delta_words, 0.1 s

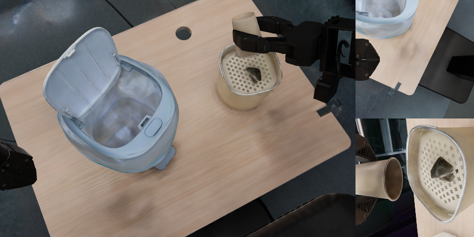R 150 624 422, -69 48 54, -69 -25 -67, 59. L -233 495 77, 19 97 -14, -59 0 -80, 0. Camera 835, 0 95 32, 100 0 0

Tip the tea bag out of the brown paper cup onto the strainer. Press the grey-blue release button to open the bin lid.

R right 1 up 4 away 3 tipaway 1 close 4 L right 0 tipaway 0
